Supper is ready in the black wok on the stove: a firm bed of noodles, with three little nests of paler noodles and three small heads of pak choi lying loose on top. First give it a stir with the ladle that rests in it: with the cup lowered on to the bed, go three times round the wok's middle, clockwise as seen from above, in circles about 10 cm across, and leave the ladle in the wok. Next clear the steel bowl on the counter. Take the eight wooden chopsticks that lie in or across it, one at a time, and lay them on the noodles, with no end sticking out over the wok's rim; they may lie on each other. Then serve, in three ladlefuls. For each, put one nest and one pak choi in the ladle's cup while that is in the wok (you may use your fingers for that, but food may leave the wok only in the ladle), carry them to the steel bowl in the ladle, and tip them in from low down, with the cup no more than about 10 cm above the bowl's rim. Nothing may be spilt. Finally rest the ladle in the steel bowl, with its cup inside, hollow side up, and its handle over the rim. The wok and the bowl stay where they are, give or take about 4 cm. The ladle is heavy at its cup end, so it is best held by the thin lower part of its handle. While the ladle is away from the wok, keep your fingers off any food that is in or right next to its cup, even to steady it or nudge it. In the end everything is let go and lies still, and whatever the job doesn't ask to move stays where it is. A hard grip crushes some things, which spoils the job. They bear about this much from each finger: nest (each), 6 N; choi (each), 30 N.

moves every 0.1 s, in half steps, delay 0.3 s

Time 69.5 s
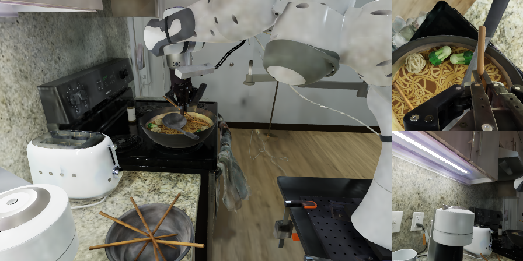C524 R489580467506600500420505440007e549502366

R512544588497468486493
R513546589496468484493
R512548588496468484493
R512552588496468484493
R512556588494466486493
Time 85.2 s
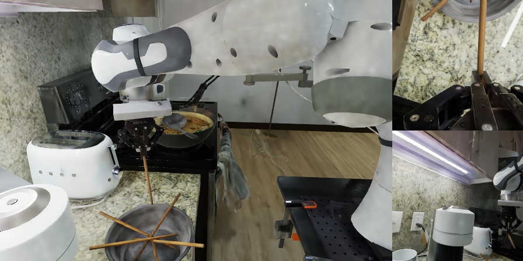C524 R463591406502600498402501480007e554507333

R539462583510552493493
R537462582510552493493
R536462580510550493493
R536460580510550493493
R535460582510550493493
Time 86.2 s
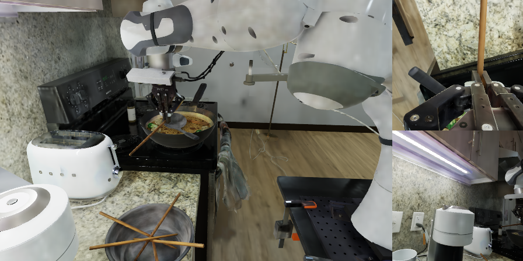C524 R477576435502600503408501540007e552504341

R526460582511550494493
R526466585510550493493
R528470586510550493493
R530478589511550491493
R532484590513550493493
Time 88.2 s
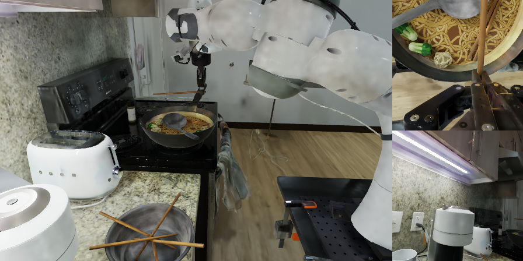C524 R507572495504599514517485597007e545512373

R512602537511536503493
R509594531510528501493
R503576525508522500493
R497564520507514499493
R493554516507508499493
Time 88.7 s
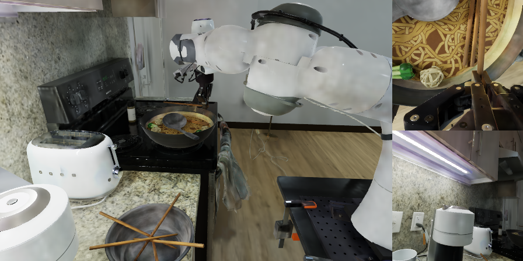C524 R511588500505598517540483590007e543520374

R490550513506504497493
R492546511506502497493
R493542513e497518506
R493540513e499514507
R494538511
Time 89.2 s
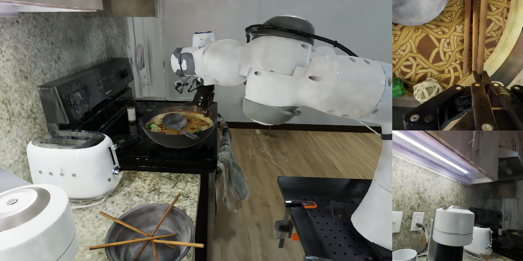C524 R512598502506598518547481586007e542525375

R494534509
R497530509
R496524510
R496520510
R496516510
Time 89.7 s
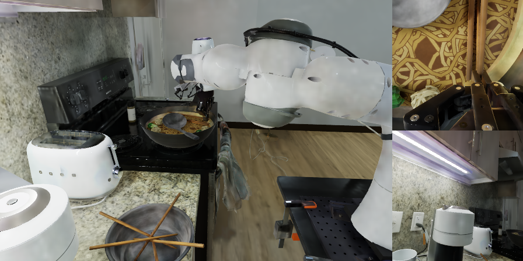C524 R511602502506598519547481586007e541526375

R496516510
R494516509
R494514509
R496510507
R496506507
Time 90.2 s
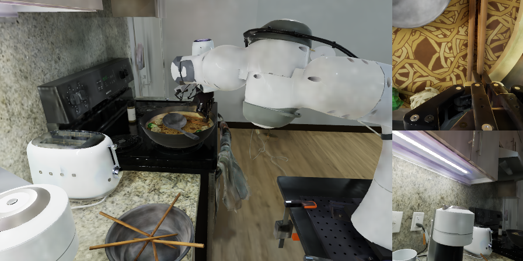C524 R511604502506598519547480586007e541527375

R496502507
R497500506
hold
hold
hold
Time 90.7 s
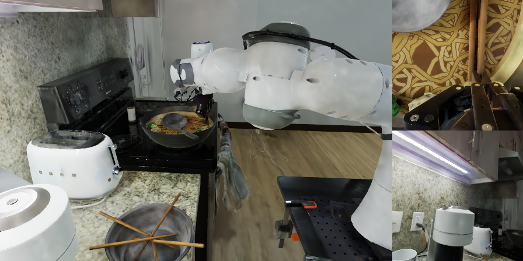C524 R511605503506598520547479586007e541528376

hold
R503500497
R503500497
R503500497
R503500497
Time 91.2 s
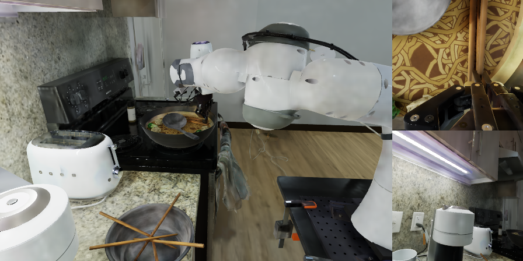C524 R511605503507598520547479586007e541528376

R503500497
R503500497
R503500497
R503500497
R503500497
R503500497
R503500497
R501500496500500500515
R501500496500500500515
R500500497500500500515
R501502496500500500506
R500500497
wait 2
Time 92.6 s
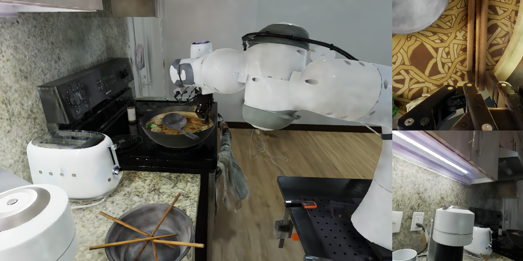C524 R511605503507598520547479586022e541528376

hold
hold
hold
hold
R491456483499498501500
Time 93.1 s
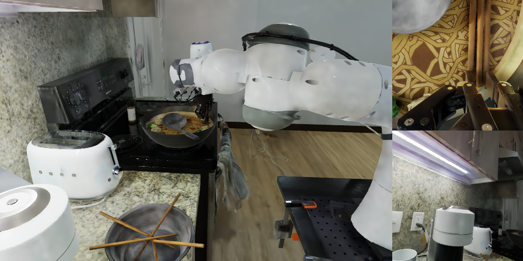C524 R511605503507598520547479586022e541528376

R481414465497494503500
R471406441496490504500
R461414420493486507500
R468444430490488507500
R471466424489484509500
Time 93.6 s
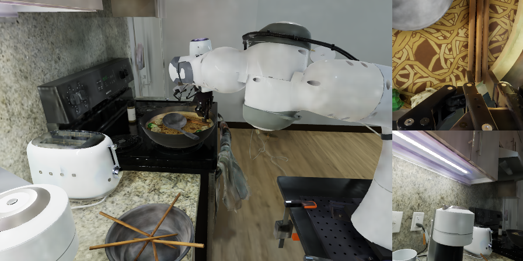C524 R510598501508597521546478586022e541527373

R471478421487482507500
R468480415487478510500
R462478407487478510500
R458474403486476511500
R458474400486476511500
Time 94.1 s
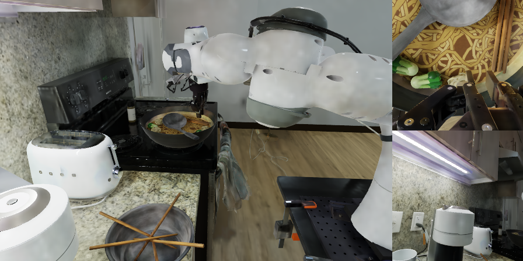C524 R504592488505598518541481589022e542522364

R458474400487476513500
R460476401487476513500
R460476401487476513500
R460480401487476516500
R460484401487476516500
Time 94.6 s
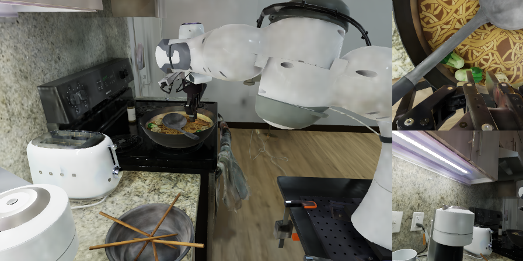C524 R497590472501599514530487594022e544517353

R461486403486478517500
R461490403486478517500
R462492401487478518500
R462494401489476517500
R464496400489476517500
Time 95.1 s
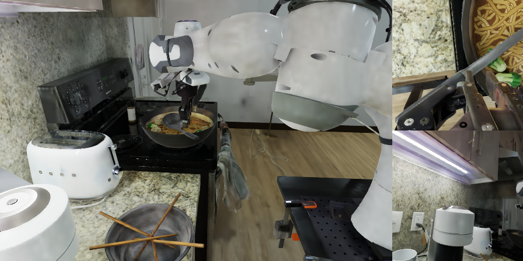C524 R490589452495600509518492598022e548513341

R464496403490476518500
R462496404490478518500
R462496407492478520500
R462496407492478520500
R461498408492478520500
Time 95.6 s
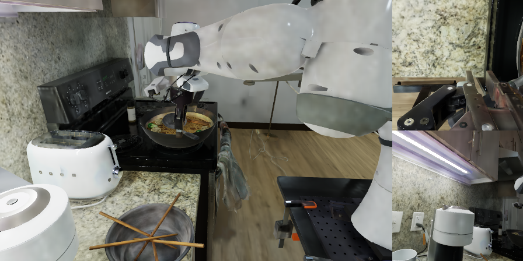C524 R485591434490599503506498600022e554511331

R462498407492478520522
R460500407492478520522
R460502407492478520519
R458504406492478520509
R458506406492478520500
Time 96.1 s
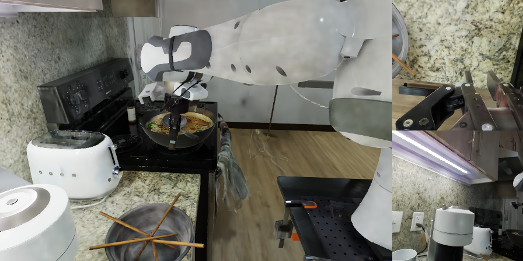C524 R480593416485599498494501600035e560510322

R458506408493478521500
R457508410493480521500
R457512410493480521500e534464488
R458514411492480520500e530466493
R458516411492480520500
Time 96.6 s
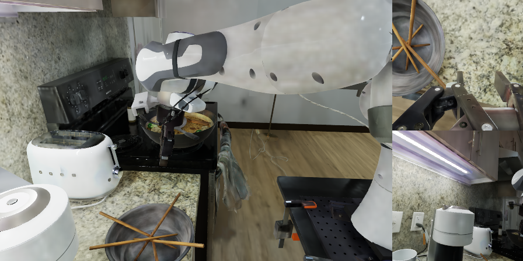C524 R474596398479597493482503598044e566509315

R455516411492480520500
R454516413493480521500
R455516411493480521500
R455516411493480521500
R454516413495480520500
